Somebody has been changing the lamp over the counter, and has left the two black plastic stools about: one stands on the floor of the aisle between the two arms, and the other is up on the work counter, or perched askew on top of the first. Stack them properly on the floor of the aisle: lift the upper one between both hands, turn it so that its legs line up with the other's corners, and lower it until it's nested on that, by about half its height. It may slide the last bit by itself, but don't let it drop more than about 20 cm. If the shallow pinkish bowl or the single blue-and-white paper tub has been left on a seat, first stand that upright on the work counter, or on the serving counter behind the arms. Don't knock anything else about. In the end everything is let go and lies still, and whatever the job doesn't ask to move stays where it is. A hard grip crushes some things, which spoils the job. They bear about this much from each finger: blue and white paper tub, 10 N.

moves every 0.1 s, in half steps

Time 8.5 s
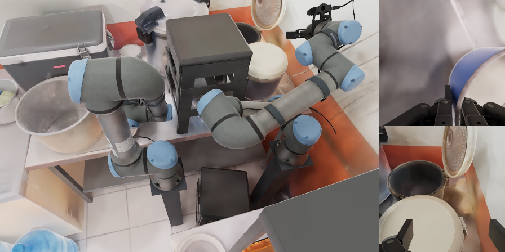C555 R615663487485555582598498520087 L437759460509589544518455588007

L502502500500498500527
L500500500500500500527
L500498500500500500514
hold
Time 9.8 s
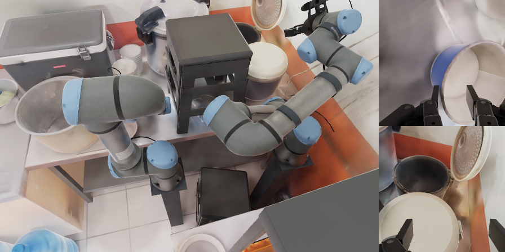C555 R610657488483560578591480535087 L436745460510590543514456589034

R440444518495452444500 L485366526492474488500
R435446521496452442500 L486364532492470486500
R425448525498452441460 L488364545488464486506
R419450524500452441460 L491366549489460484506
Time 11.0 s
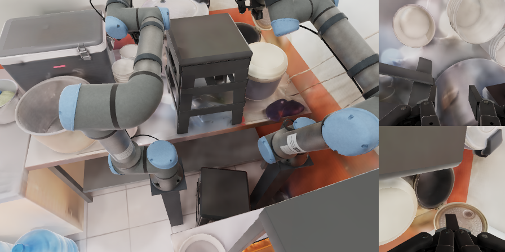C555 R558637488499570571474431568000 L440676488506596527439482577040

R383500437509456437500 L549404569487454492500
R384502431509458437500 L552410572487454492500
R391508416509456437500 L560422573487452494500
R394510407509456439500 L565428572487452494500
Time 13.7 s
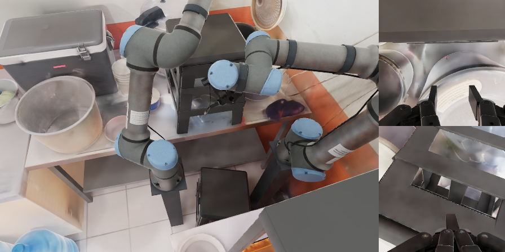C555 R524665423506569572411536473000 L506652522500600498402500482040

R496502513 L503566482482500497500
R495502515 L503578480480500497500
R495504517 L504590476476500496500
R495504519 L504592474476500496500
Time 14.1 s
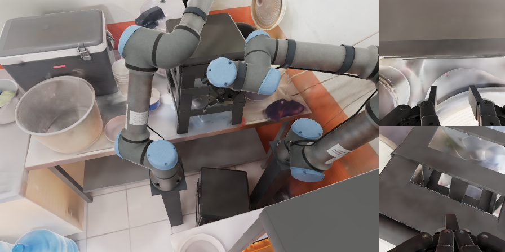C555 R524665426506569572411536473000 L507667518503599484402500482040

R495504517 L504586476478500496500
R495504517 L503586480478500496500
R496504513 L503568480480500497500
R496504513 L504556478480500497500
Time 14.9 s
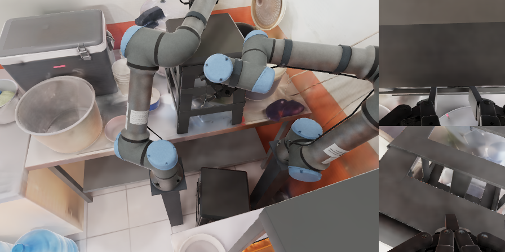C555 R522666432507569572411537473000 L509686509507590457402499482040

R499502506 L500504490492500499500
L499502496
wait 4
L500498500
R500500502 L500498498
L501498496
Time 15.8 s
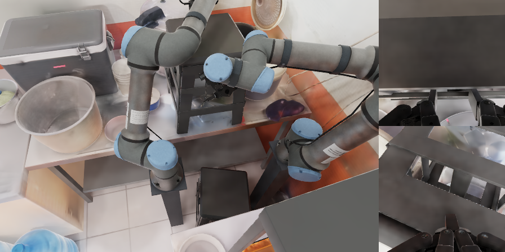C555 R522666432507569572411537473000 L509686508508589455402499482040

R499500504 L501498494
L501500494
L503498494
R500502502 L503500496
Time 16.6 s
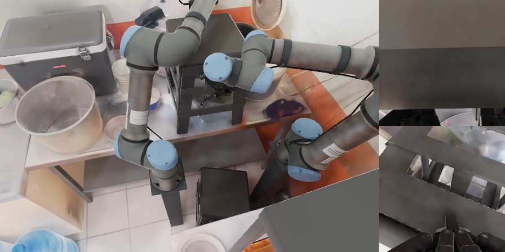C555 R522667433507569572411537473000 L509686506508589455402499482040

R498484502 L501482492
R498466500 L502464490
R500454478500498500500 L498452467500496498500
R504454456500494500500 L492452444500494498500
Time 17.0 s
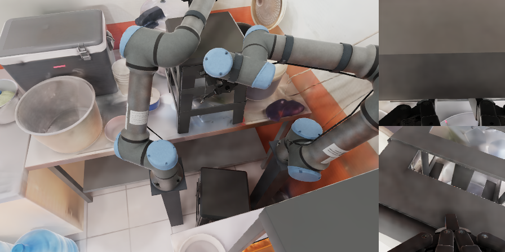C555 R522662431506569572412537472000 L508680504508589456402500481040

R504468464 L492472450498494500500
R502482486 L498484475
R501496504 L503496492
R502496502 L503498492
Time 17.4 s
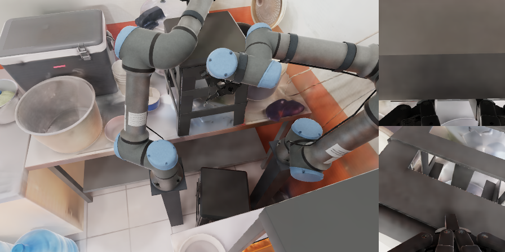C555 R522659427505570572412537470000 L507678500509590456402500479040

R501496504 L503498492
R501496504 L503498492
R499496504 L503498492
R499496504 L503498492
R499496504 L503498492
R501496504 L503498492
R501496504 L503498492
R501496504 L503498492
R505492493 L507496483
R509490481 L509492471
R513486474502498498500 L513490462498498500500
R515486474 L510488463
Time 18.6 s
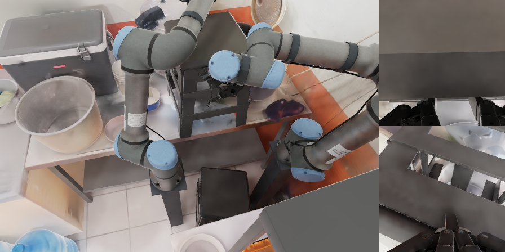C555 R524658424505570572413538469000 L508677496509589456402499478040

R515484474 L512490464498496500500
R515486474500498500500 L512488464
R513486474 L513490462
R510488479 L510490467498498500500
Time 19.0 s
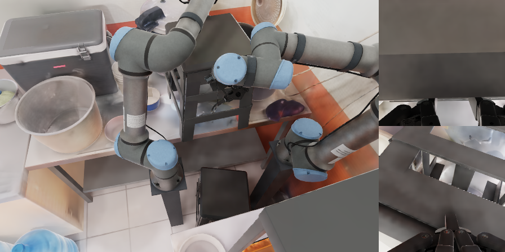C555 R527657418504570571413538468000 L509676490510589456403499477040

R512490478502500498500 L512492468
R512492478 L512494466
R515494472502498498500 L515496462498498500500
R513494474 L513498462
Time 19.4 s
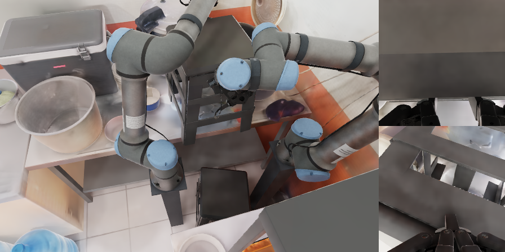C555 R529656414505570572414540467000 L510675485510589456403499476040

R515494474502496500500 L513496462498496500500
R515496474 L513496462
R515496472 L515496462
R512496478502500498500 L514496468
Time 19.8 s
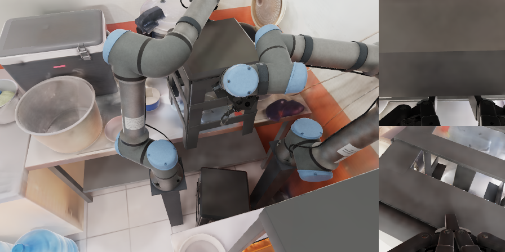C555 R532656408504569572415540466000 L512675480511589456403499474040

R510494477 L510496467498498500500
R508494477502498500500 L508496465
R507496471504496503500 L507498461
R507496471 L509498461500498500500
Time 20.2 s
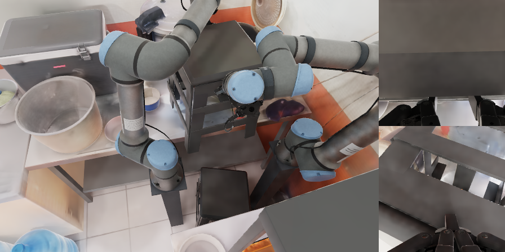C555 R533656404503569572415540465000 L513675475511589456404499473040

R509498471 L509496461
R509496473502498500500 L509498461500496500500
R507496471 L509498459
R506496477502496500500 L508498465
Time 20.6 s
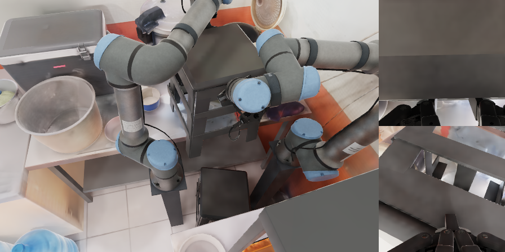C555 R535656398502568573416541464000 L513675469511589457404498472040

R506496477 L510496465
R508496475 L510496465
R509496471 L513498462498498500500
R509496471502500502500 L513498462
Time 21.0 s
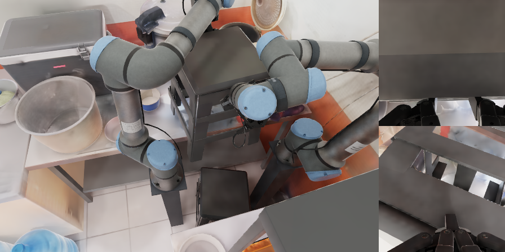C555 R537656392501568573416541464000 L515675463512589457404498471040

R509498471 L513498462
R509496469 L513496462
R509498469500498502500 L513496462498498498500
R508496477 L510498467
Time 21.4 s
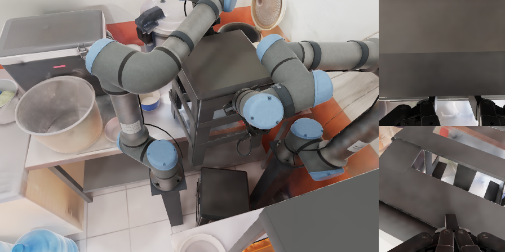C555 R538656387500568573416540463000 L516675458512589457405499470040

R508498477 L512498468
R510496475500502502500 L516498466
R511496471498502502500 L519498463
R511496471 L517498462
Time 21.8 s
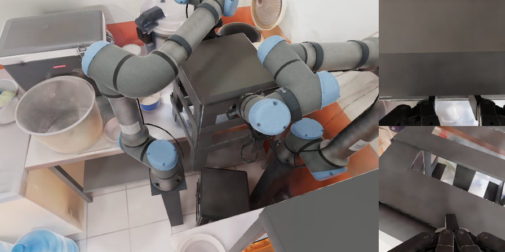C555 R541656382500569572416539463000 L518675453513589457405499470040

R509496471498500502500 L516498464
R509498471498502502500 L517496462
R511496471 L518498465
R508498475498502502500 L516498468
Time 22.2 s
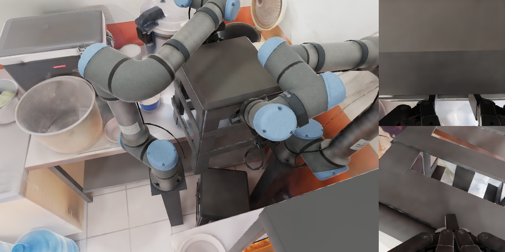C555 R542656377501571571415538463000 L520675448513589457405499470040

R506496475496502501500 L516498468
R506498475492502501500 L514498466498502500500
R507496471492502499500 L515498462
R507496471492504499500 L515498462
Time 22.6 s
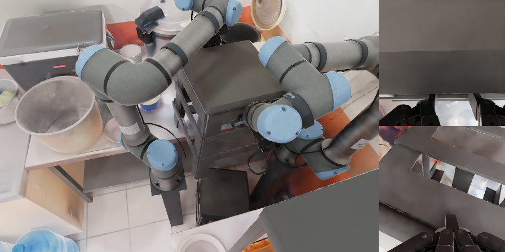C555 R544656371502574567415536462000 L522675442512589457404499471040

R505496470494504499500 L515498462
R507496469494504501500 L517498462
R507498469494502501500 L517498462498502500500
R504496474494504501500 L514496468
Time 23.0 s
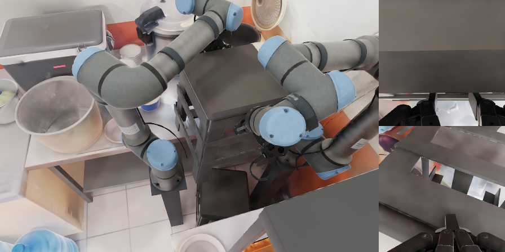C555 R546656365504577563414535463000 L525675437512589457404499471040

R504498476492504499500 L512498468
R504496474492504499500 L512498466
R505496470490504500500 L515498462498502500500
R505496470490504500500 L515496462
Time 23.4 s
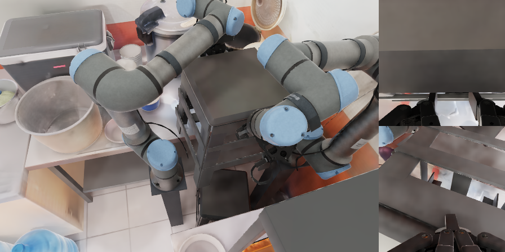C555 R547656360506581558413533463000 L526675432511589457404498472040

R505496470490504500500 L514496464
R505496470492504499500 L514498464498502498500
R505496472492504499500 L514498466
R503496482494504499500 L511498473
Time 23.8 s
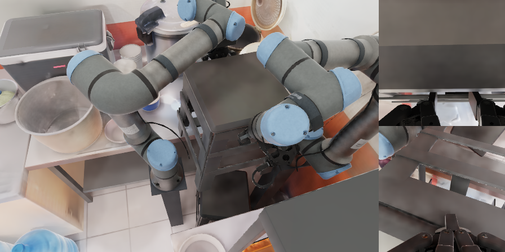C555 R548656354508584553413532463000 L528674426511589456404499473040

R503498484494502501500 L508498477
R503498484496502501500 L510500477498502500500
R503498482496502501500 L511500473
R505498485496504499500 L512498476
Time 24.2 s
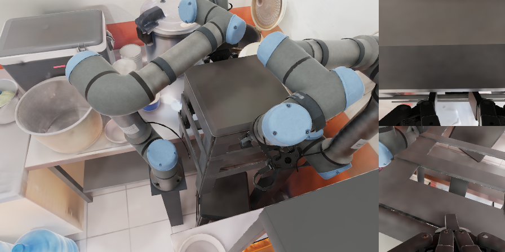C555 R548656351509586550412530463000 L529674423511589456403499474040

R504498487496502499500 L510498477
R504498489496502499500 L510498479
R502498490496502501500 L508500479
R502498490 L509498481
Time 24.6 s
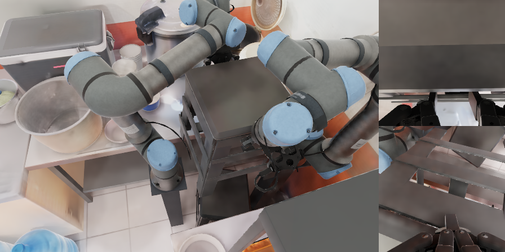C555 R549656348510588547412530464000 L530674420511589456403499474040

R501498492498502500500 L509498483
R501496494 L509498485498502500500
R501498494498500500500 L507500485
R501498496 L507500485
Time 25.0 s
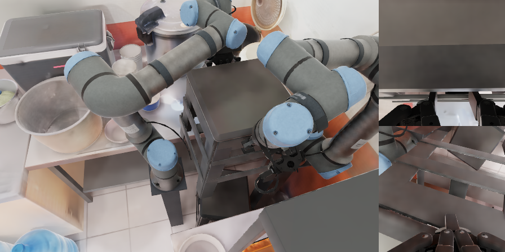C555 R550656346511588545412529464000 L531675419510589456403499475040

R501498496498502502500 L504498487
R500498498 L504498489
R500498498 L504498489
R500498498498500500500 L504500489
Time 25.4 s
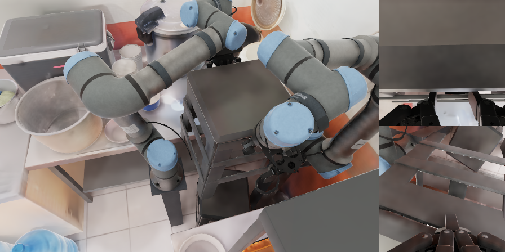C555 R550656345511589544411529464000 L532675418510589456403499475040

R500498498 L506498489
R500496498 L506498489
R500496498 L506498489
R500498498500502502500 L504498487
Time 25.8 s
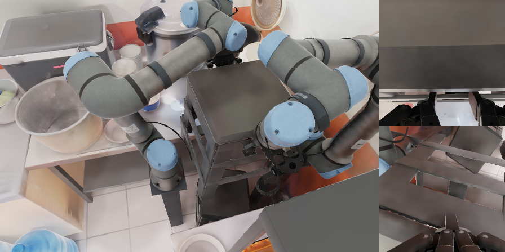C555 R550656344511590543411529464000 L532675417510589456403499475040

R500498498 L504498487
R500498500 L506498489
R500498500500500500500 L506498489
R500498500 L506500489
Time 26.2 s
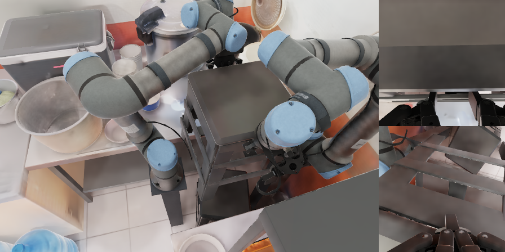C555 R551656343511590542411528464000 L532675416510589456403499475040

L504500489
R500496502 L504498490
R499498504 L503498492
R499498504 L503498492
R497498504 L503498494
R499496504 L503498494
R499496504 L503498494
R499498504 L503498494
R499498504 L503498494
R499498504 L503498494
R499498504 L503498494
R499498504 L503498494
R500504498496502499500 L506506487496502499500
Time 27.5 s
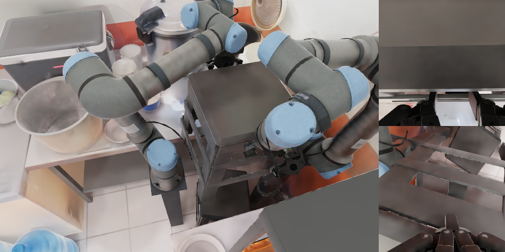C555 R551656342512590542411528464000 L533675415510589456403499475040

R502512490494502499500 L510516479
R503516484490504500500 L513522472494504497500
R503516484492504501500 L513522472494502497500
R505516485492504501500 L513520472494502497500
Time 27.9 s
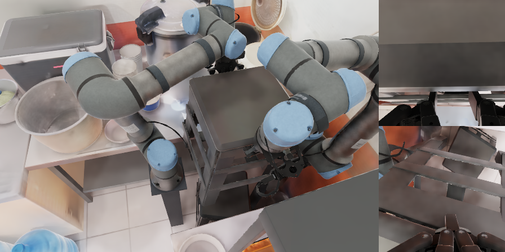C555 R551659339513593536410526464000 L534679412510588454403499476040

R504518487492504499500 L513522472
R504518487492504499500 L513522472496502497500
R502512490494502499500 L510516477
R498516498496502501500 L507518483
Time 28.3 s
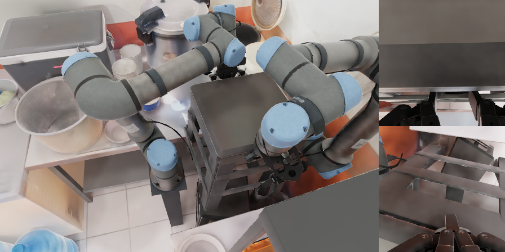C555 R552663336515594530410525465000 L536683409511588453403500477040

R498522502 L504522489496502499500
R498530502498502502500 L504530489
R498530502498502502500 L504530489
R498532502 L504532489
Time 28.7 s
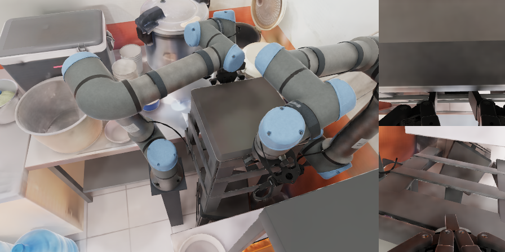C555 R552668335514595528409524465000 L536688408510588453403500478040

R495532503498502502500 L502530488
R495532503498502502500 L502530488
R497526504 L504526489496502499500
R497526506500500502500 L504526490
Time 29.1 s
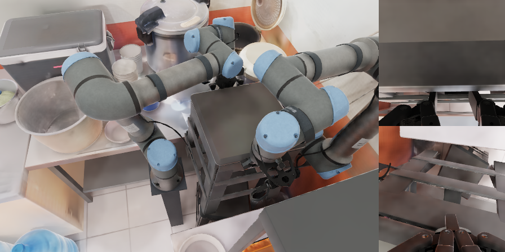C555 R551673334514596525409522465000 L536693408510588453402499478040

R495528505500500502500 L503528492
R495532505 L501532494
R495530507500502500500 L501532494
R497530508500502502500 L503532494
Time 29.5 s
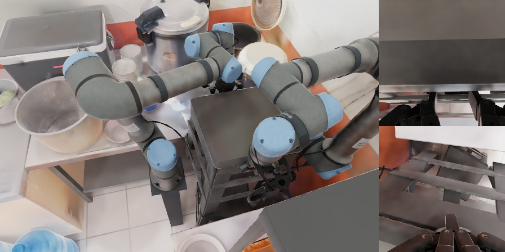C555 R551679334513596524409521465000 L536700408510587452402499479040

R497530508 L503532494496502499500
R495532507500502502500 L503532494
R495528507 L501526494
R497528508 L501528494
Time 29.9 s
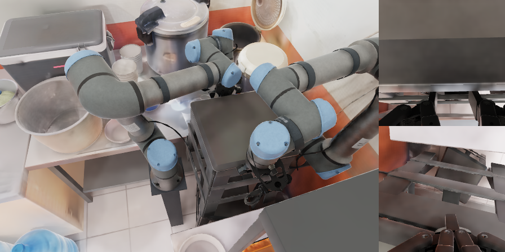C555 R550685334513597523408520466000 L536705408510587452402499479040

R497528508502500502500 L503528494
R497530508 L503534494
R497530508501502504500 L503532494
R497530508 L503532494496502499500
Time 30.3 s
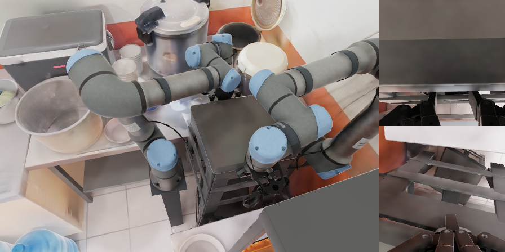C555 R550691334512597522408519466000 L536711408510587451402499480040

R495532507 L503532494
R495532507 L503532494
R497524508 L501524494
R497524508502502502500 L503524494
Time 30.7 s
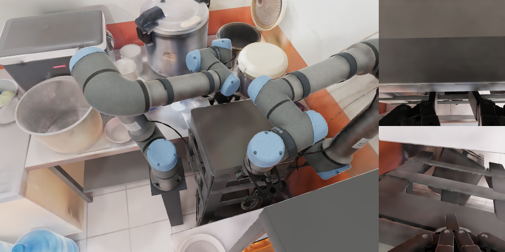C555 R550696334511597522408518467000 L536716408509587451402500480040

R497526508 L505526495498502500500
R497532508501504504500 L505532495
R497532506 L505532495
R497532506 L505534495498504500500
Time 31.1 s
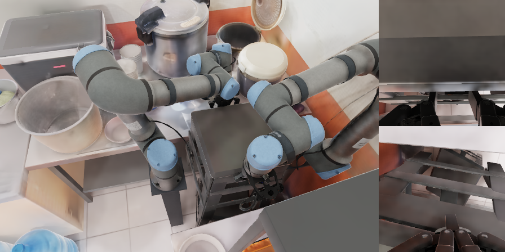C555 R549702334510597521407517468000 L536722408509587451402500481040

R497532506502502502500 L507534493
R497532506 L507532493
R499524506 L503524492
R499524506502502502500 L505524493498502500500
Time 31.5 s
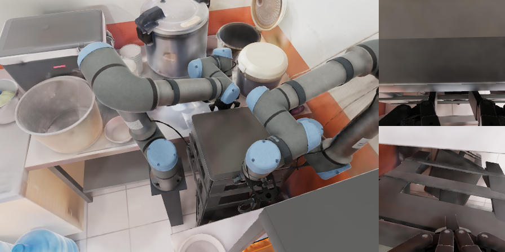C555 R549706334509597521406516469000 L537727408509587451402500483040

R497526506 L507526493
R497532506501504504500 L509532493498504500500
R497530506 L509532493498506502500
R497532508501506504500 L509532493498506502500
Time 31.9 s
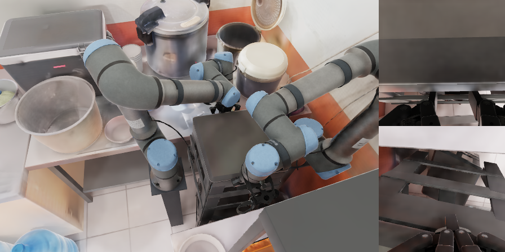C555 R549712334508598520405514471000 L539733408507587451401500485040

R497532508 L509532493
R497532508502506502500 L507532493498504500500
R497524506 L507524493
R497524508502504502500 L509524493498504500500
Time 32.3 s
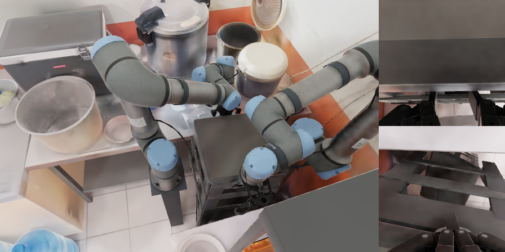C555 R548717334507598520405512473000 L540738409506587451401500487040

R497526508502506502500 L511526494498506500500
R495530507501506504500 L513532494498508500500
R495530507501508504500 L513530494498508500500
R497532508501506504500 L511532494498506502500
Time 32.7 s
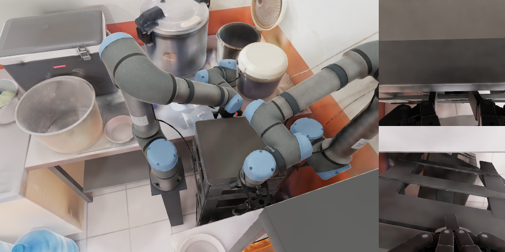C555 R547722334505598519403510476000 L542743409505587451400500491040

R495530507501508504500 L511530496498506502500
R495530507501506504500 L511530494498506502500
R495524507502506502500 L511522496
R497522508502504502500 L511520494500506500500
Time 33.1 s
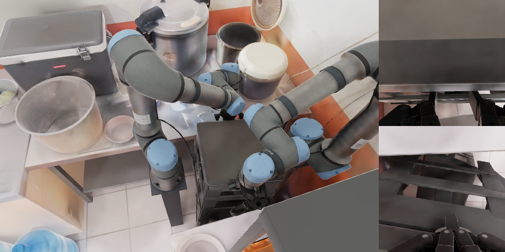C555 R547727334504598518402508479000 L544747409503587451400500493040

R497518508502506502500 L509518493
R497518508501506504500 L512520492500506500500
R497518508502506502500 L509518493498506500500
R497516508 L510516492498506500500
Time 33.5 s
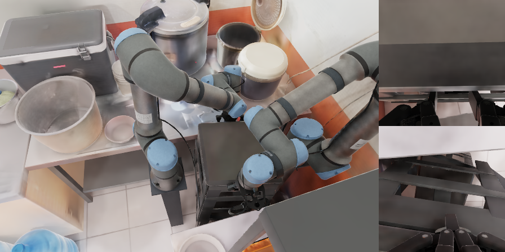C555 R546730334502598518402505483000 L545751409501587451400500497040

R497516508504504501500 L507514493
R499514508504504503500 L507512493498504500500
R499512508 L505512493
R499510508502504502500 L507510493
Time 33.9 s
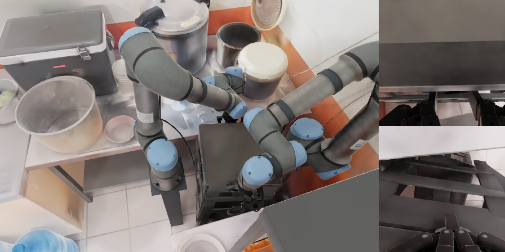C555 R546733334501598518401504485000 L547753409501587451400500499040

R499508508 L507510493498504502500
R499510508 L505508493
R499508506 L505508493
R499508506502502500500 L503506492
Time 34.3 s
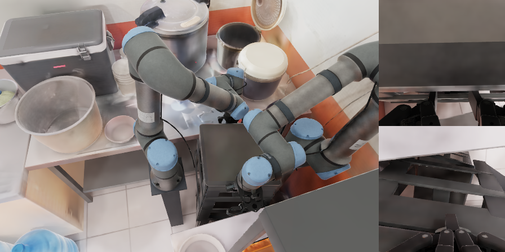C555 R545734334501598518401504486000 L547755409500587451400500500040

R499508506 L503506492498502500500
R499506506 L503506492
R499506508502502500500 L503506492
R499506508 L502506490498502502500
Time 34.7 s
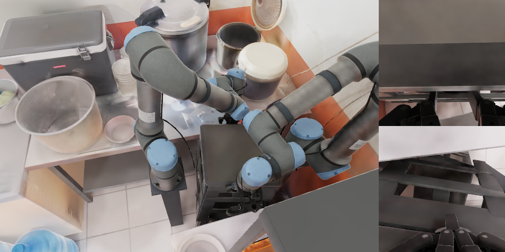C555 R545735334501598518401503487000 L548756410500587451400500501040

R499506508 L502504490
R499506508502502500500 L504506490498504500500
R501506508 L503506492
R501508508502504500500 L503506492
